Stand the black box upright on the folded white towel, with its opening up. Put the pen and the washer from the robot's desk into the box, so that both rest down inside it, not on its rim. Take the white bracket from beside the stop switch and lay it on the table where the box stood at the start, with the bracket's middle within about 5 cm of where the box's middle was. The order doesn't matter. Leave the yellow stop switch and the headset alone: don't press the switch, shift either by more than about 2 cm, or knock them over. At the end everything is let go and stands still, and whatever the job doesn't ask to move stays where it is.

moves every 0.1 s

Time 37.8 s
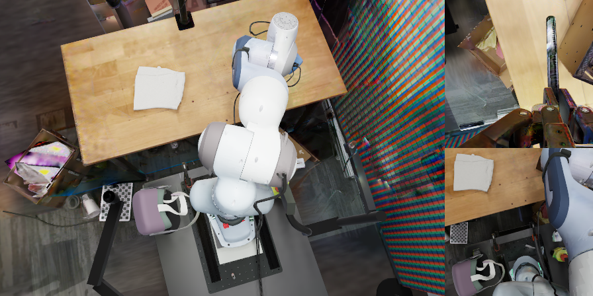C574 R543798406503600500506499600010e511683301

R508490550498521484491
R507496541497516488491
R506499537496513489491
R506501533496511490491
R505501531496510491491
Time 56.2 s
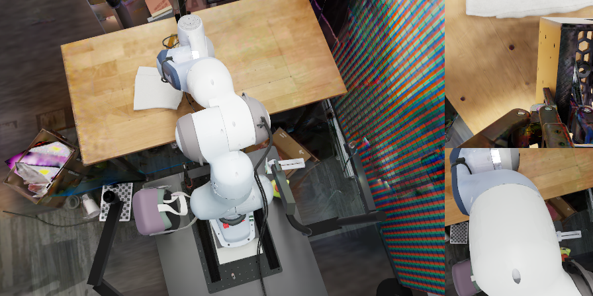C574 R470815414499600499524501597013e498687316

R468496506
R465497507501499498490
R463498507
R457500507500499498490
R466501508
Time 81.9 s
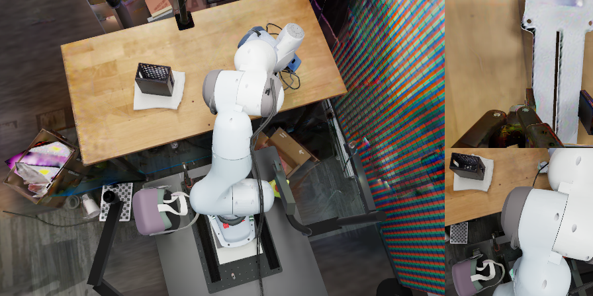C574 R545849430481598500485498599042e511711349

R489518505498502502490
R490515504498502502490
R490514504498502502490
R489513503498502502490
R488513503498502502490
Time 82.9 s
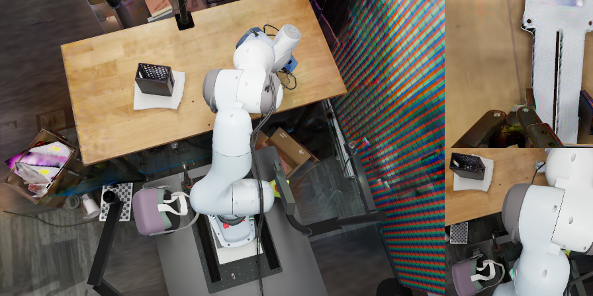C574 R542854432480598498487499599042e511715352

hold
hold
hold
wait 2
R500500499500500500516
R500500499500500500516
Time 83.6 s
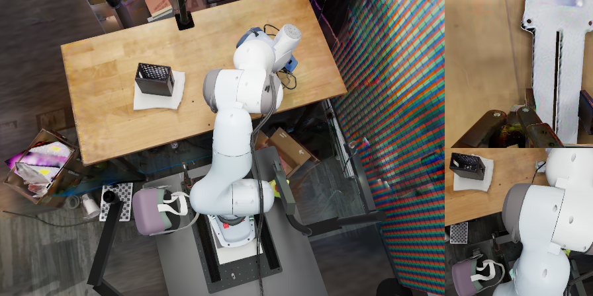C574 R542854432480598499488499599045e511715352

R500500499500500500516
R500500499500500500510
hold
hold
R499498500
R499498500
R499498500
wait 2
R500492500
R500485500
R500473500
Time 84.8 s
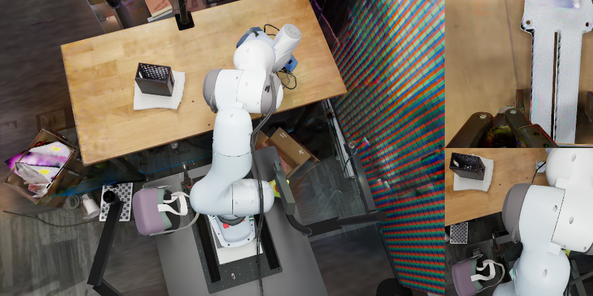C574 R542853432480598499488499599058e511714351

R500462498
R501452496
R502446493
R502449491498499498500
R501455489498499498500
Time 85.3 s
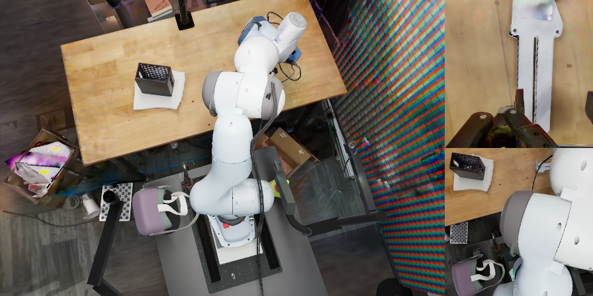C574 R542837435478598501488497599058e511708346

R500472488498499497500
R501486488498499497500
R501497487497499497500
R502502488497499497500
R503502489497499497500
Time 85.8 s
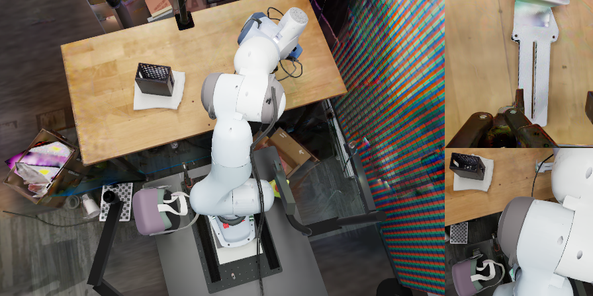C574 R542831434478598500488497599058e511704343

R503501491498499497500
R502499493
R501498496
R501498498
R501498499
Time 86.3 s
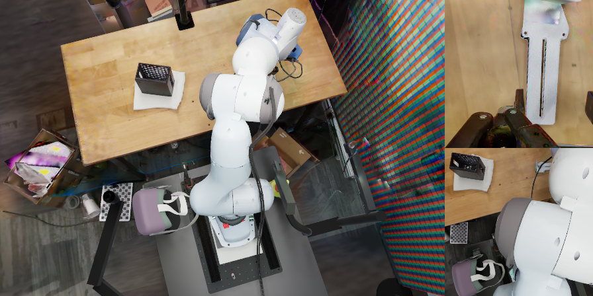C574 R542832432480598498487499599058e510704342

hold
hold
hold
hold
hold
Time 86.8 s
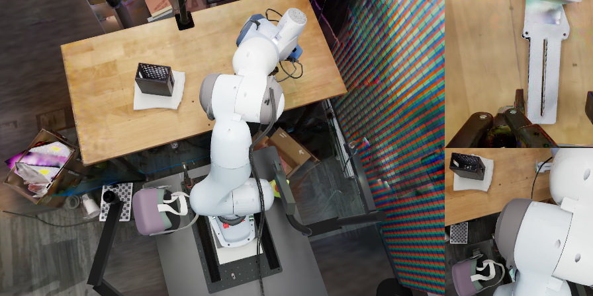C574 R542831431480598498487499599058e510703342

hold
hold
hold
hold
hold
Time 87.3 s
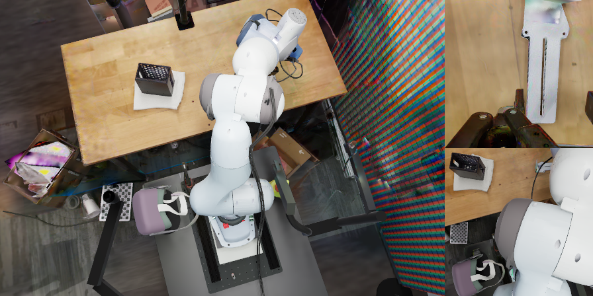C574 R542831431481598499487499599058e510703342

hold
hold
hold
hold
hold
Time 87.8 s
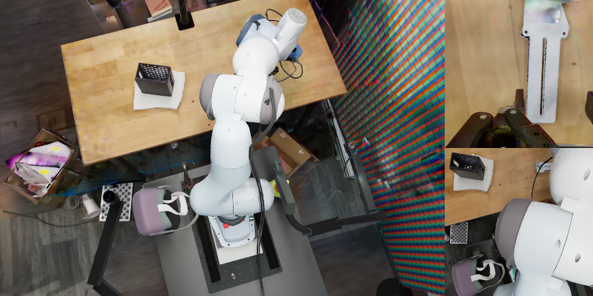C574 R542831431481598499487499599058e510703342

done
